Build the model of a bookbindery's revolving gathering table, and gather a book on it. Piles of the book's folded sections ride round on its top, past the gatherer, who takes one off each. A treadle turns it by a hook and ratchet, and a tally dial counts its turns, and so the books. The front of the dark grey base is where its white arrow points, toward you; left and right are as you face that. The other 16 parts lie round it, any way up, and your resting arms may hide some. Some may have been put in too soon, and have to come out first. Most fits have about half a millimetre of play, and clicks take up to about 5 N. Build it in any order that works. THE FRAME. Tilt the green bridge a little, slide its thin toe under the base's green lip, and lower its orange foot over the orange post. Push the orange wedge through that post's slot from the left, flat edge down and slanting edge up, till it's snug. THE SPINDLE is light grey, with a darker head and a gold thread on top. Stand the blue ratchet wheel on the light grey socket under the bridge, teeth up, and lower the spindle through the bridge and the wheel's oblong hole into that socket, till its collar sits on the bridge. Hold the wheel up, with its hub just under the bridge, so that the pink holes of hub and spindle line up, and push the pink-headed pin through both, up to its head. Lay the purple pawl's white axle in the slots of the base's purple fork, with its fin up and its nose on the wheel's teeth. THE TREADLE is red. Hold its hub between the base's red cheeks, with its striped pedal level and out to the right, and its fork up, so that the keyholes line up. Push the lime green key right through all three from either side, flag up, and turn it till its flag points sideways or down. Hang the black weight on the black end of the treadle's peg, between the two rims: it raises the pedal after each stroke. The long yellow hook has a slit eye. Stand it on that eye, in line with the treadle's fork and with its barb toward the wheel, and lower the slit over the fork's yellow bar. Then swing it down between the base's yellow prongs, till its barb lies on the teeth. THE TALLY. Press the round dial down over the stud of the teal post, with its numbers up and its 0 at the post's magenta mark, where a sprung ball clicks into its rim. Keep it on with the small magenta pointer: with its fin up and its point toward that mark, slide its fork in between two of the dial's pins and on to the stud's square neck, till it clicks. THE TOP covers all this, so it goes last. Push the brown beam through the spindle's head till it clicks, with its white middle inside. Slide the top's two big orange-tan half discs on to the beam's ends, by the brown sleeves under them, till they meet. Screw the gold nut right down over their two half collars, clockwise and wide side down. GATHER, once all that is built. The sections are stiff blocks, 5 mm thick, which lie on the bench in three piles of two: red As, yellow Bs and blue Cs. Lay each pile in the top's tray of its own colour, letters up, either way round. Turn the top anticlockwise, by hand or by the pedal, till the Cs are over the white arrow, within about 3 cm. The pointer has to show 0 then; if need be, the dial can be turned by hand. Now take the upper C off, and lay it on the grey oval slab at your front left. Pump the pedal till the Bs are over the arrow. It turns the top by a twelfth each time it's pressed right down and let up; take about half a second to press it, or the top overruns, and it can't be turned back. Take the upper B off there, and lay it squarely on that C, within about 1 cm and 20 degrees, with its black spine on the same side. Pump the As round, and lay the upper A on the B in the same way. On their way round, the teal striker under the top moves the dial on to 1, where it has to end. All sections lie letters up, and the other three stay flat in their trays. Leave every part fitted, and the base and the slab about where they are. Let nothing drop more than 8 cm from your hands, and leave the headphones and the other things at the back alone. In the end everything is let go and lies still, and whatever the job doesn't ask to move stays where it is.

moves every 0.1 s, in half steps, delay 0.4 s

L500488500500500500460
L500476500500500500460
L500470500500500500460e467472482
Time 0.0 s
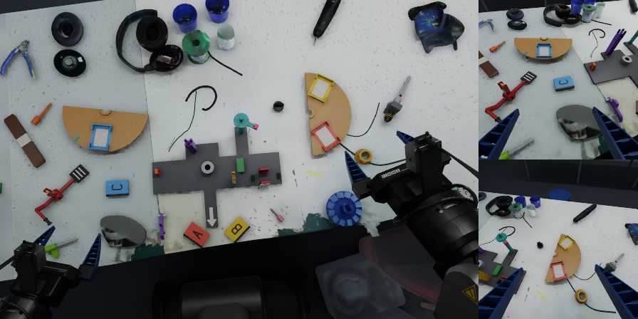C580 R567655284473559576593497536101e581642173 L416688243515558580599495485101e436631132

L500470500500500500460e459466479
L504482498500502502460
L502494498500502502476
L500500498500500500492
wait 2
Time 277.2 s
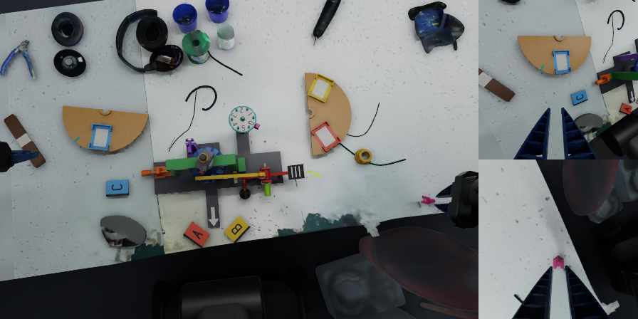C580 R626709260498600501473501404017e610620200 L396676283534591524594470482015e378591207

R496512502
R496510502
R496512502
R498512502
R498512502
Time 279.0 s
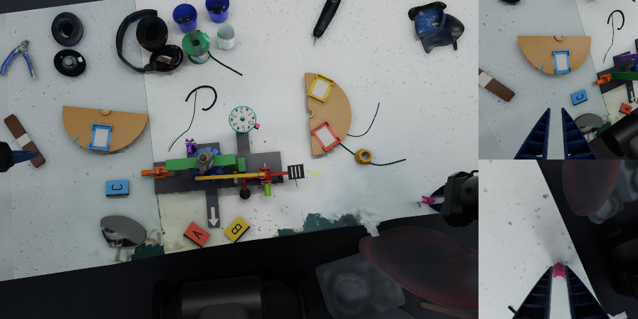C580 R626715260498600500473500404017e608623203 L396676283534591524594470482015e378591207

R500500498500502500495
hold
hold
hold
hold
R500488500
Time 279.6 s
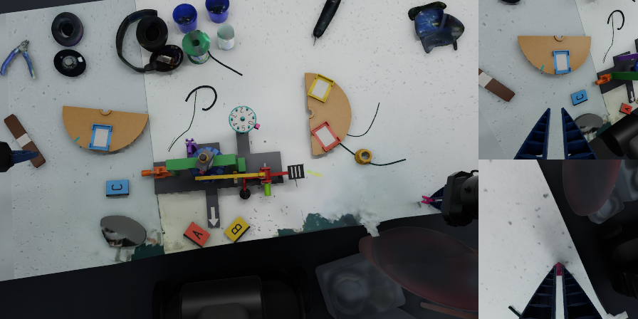C580 R626715260498600500473500404007e608623203 L396676283534591524594470482015e378591207

R500476500
R502470500
R504468498
R504472498
R504474500
R502472500
R502468500
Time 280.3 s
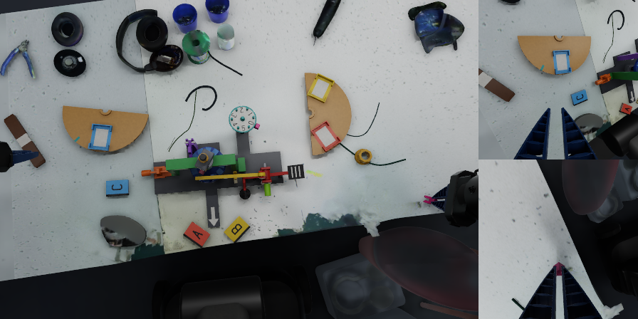C580 R626711260498600500473500404007e609621201 L396676283534591524594470482015e378591207

R502468498
R502468498
R504468500
R504468500
R502470500
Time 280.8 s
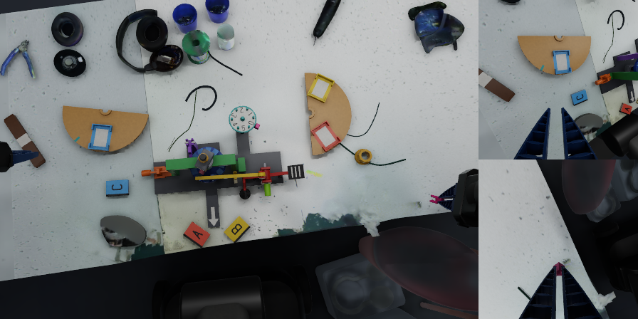C580 R626704260498600500473500404007e611618200 L396676283534591524594470482015e378591207

R502482498
R502494500
hold
hold
hold
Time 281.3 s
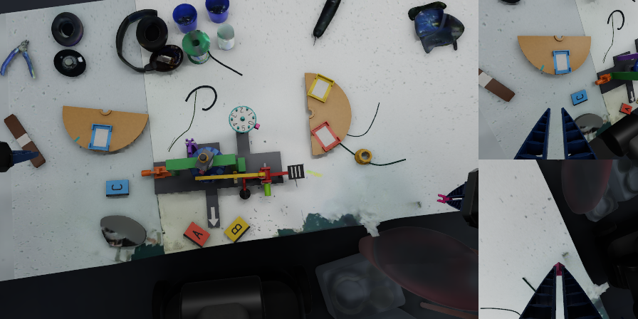C580 R626697260498600500472500404007e613615198 L396676283534591524594470482015e378591207

R494500504e500502502
R473508514500502504495e495510512
R442518530499506510495e488520525
R409524543497510514495e479530541
R379524557497510516495e470536554
R359520570497510516495e461538567
R340512576495508514495e454534579
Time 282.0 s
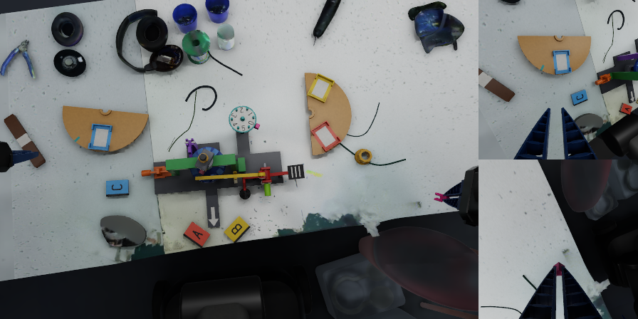C580 R622698262496600500471499404007e612616200 L396676283534591524594470482015e378591207

R324500579493506512495e445528590
R316486581495502510495e437520598
R316474577496500504495e429510599
R322460569e422498601
R331450562500496494495e421486596
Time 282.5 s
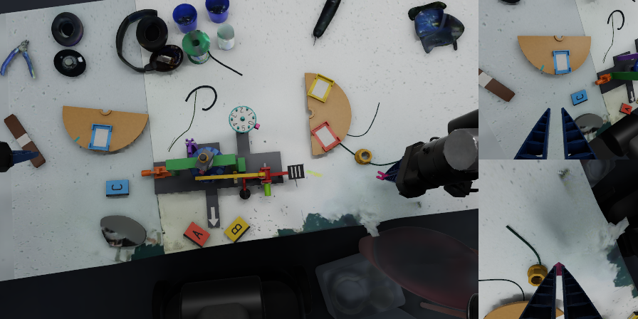C580 R589703276484599496460490409007e603624215 L396676283534591524594470482015e378591207

R346444553503496490495e419474590
R362440546507494488495e422468579
R385440538509496485495e427464567
R406444529511498485495e436464553
R426452525511496487495e447466540
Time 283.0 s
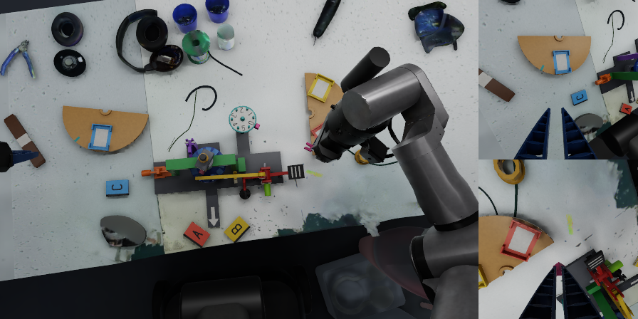C580 R545695292484598492457486411007e585625239 L396676283534591524594470482015e378591207

R449464516509496491495e460472529
R471478510506498494495e477484516
R488490505e489494507
R494496502
hold
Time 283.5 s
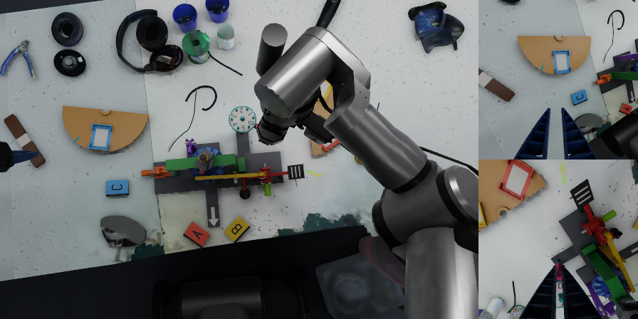C580 R521682300496600499457498410007e569617253 L396676283534591524594470482015e378591207

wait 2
L514504501502508502500e502504504
L554520502506530502500e507518515
L610536502510558503500e518534531
L652542499516580503500e527548542
L679538493522594502500e535554549
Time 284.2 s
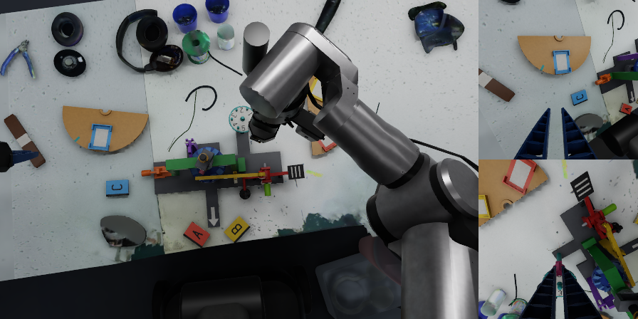C580 R518680301498600501458500409007e567615255 L396676283534591524594471481015e379592208

L689530488526598500500e542554551
L686518486530596498500e546550550
L666506482530586496500e545542543
L630498481526566498500e538532533
L579498488516540499500e523520520
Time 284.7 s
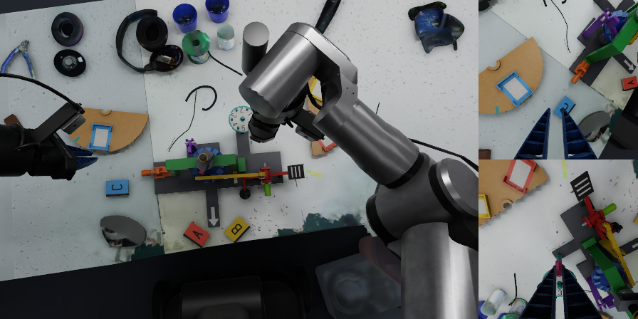C580 R518680301498600501458500409007e567615255 L429685283542590512563481424015e384601216

L533498494506516498500e509508509
L506500498
hold
hold
hold
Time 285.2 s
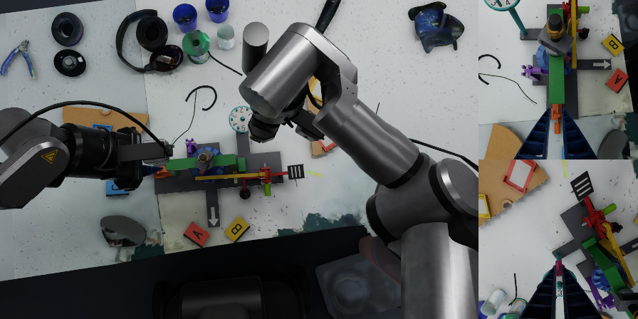C580 R518680301498600501458500409007e567615255 L461686279548588505510500400015e393609224

L504506500500500500523
L506510500500500500523
L506512500500500500513
L504510500
L504510500
L506508500
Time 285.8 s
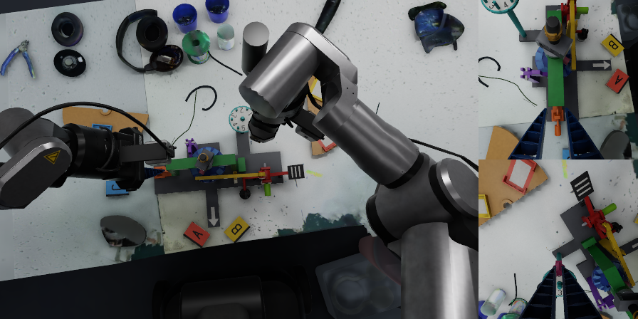C580 R518680301498600501458500409007e567615255 L462687279548587505509500400030e393610225

L504506500
L504506500
L504508502
L504510500
L504510500
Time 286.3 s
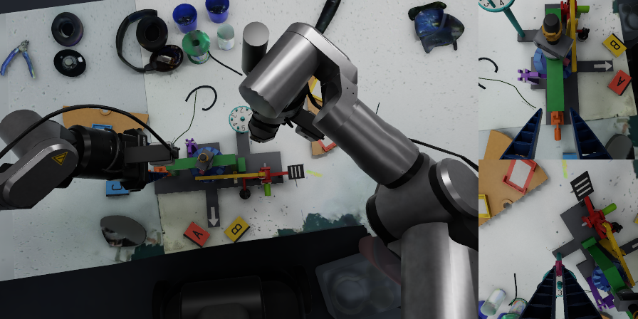C580 R518680301498600501458500409007e567615255 L463689279548587505508501400038e394611225

L504508500
L504508500
L504508502
L504510500
L504506500
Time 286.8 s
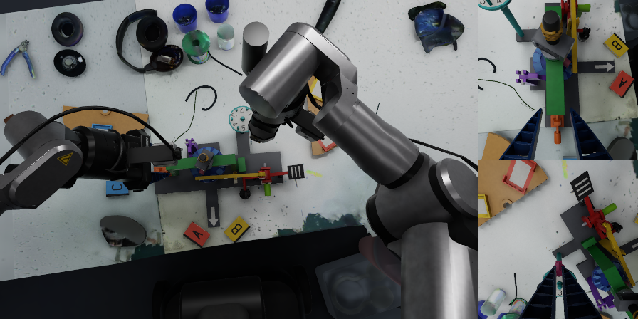C580 R518680301498600501458500409007e567615255 L464691279548587505509500400038e395612225

hold
hold
hold
hold
L500500502500498500471
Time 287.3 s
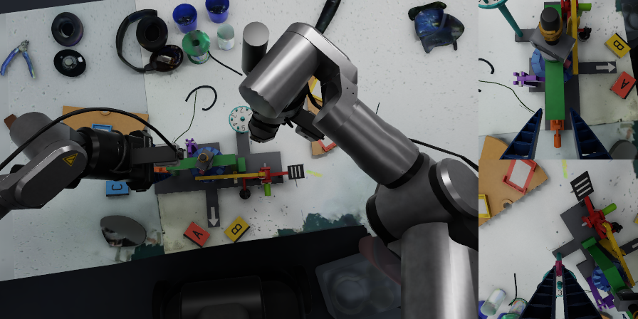C580 R518680301498600501458500409007e567615255 L465692279548587505509500400038e396613226

L500500502500500500471
L500500500500500500484
L500500500500500500486
L500500500500500500486
L500500500500500500486
hold
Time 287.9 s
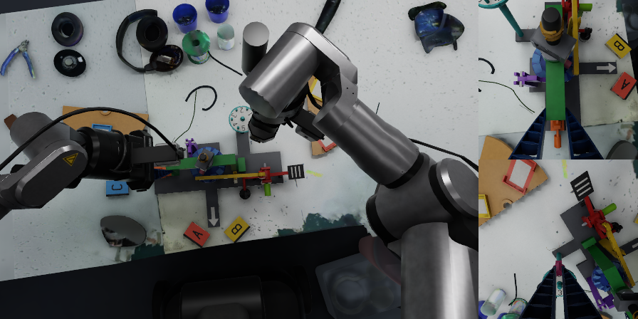C580 R518680301498600501458500409007e567615255 L465692280548587505509500400024e396613226

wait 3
R500510500 L500502500
R500520500
R500516500
R494510502e502486506
R488508505500502500494e497482510
R497502508
R493500508
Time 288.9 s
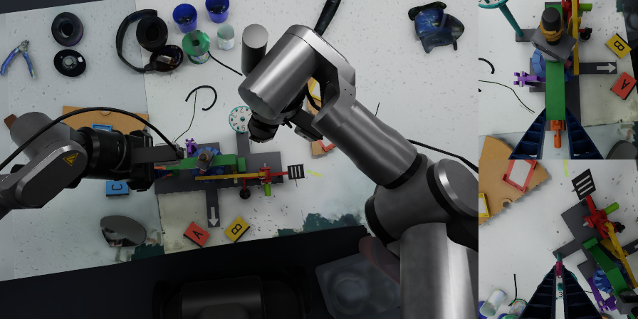C580 R518682301498600502458501409007e566615255 L465692280548587505509500400024e396613226

R487500507
R485500507
R492500505e499484508
R492500505e501482508
R497498508
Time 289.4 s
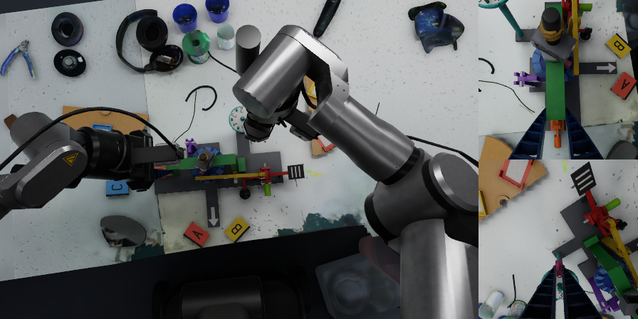C580 R516683302499600501457500410007e565613256 L465692280548587505509500400024e396613226

R495498508
R492500505
R492500503
R492500503
R492500505
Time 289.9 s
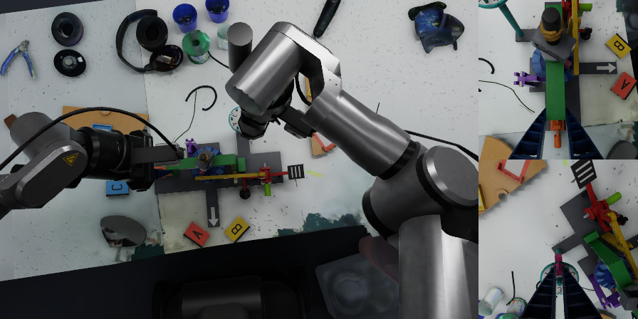C580 R513683303499600501457501410007e563611258 L465692280548587505509500400024e396613226

R492500505
R492500505e498486506
R492502503e500486506
R492500505
R492500503
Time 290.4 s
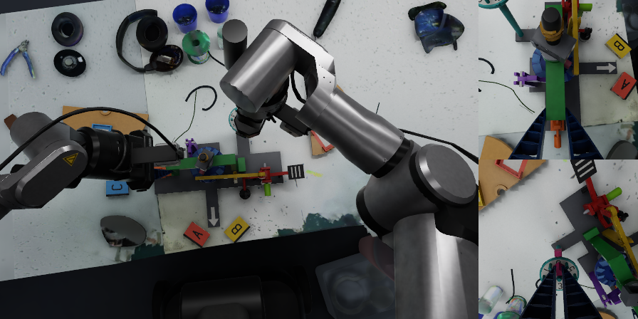C580 R511683304498600501457500410007e561610258 L465692280548587505509500400024e396613226

R492500505
R492500505
R494500504
hold
hold
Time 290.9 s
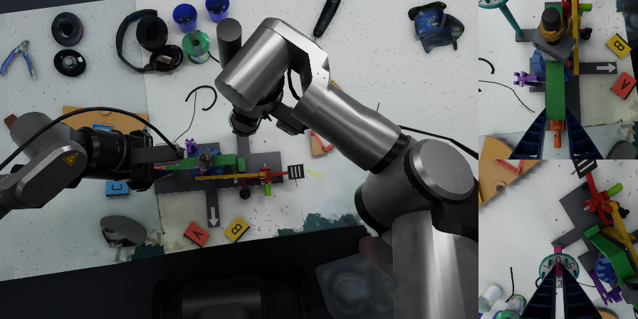C580 R510684305499600501457500410007e559608259 L465692280548587505509500400024e396613226

hold
R500500500500500502514
R500500500500500502508
hold
hold
hold
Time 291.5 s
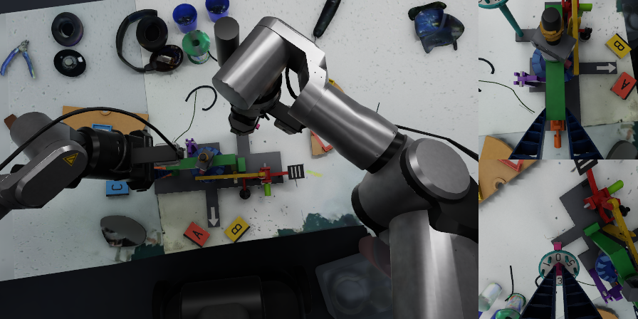C580 R509684305498600501457500410008e558608259 L465692280548587505509500400024e396613226

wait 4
R500488500
R500476500
R500468502
R498474504
R500474504
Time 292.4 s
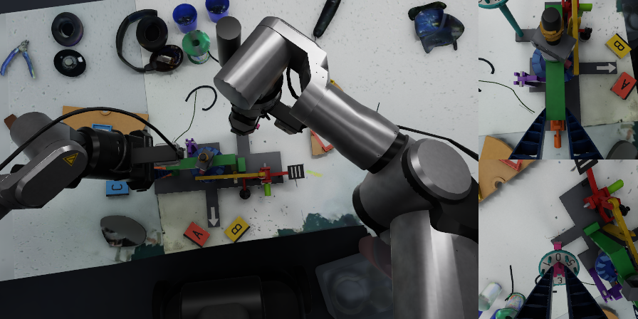C580 R509683305497600501457500410015e558608259 L465692280548587505509500400024e396613226

R500472502
R500468502
R500474502e505474508
R500486502e504478506
R502494506
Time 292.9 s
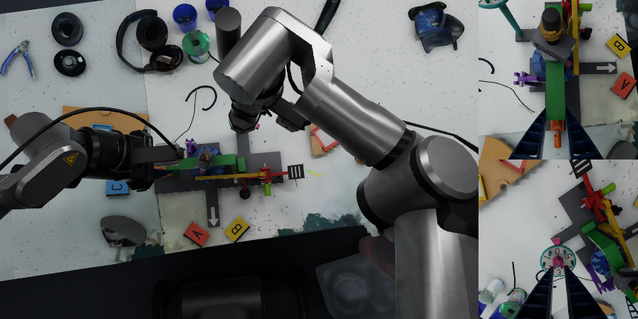C580 R509678305497600501457500410015e559606260 L465692280548587505509500400024e396613226

hold
hold
hold
hold
hold
